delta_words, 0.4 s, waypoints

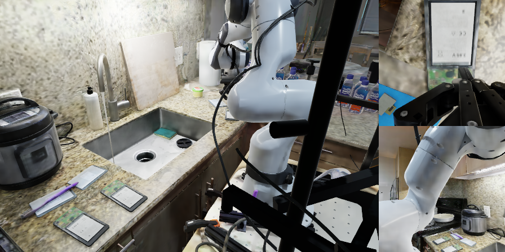R 222 535 1248, 0 100 -3, -99 0 15, 0. Camera 577, 0 47 88, 100 0 0

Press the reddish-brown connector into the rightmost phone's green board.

R left 4 down 20 away 5 tipaway 1 close 1
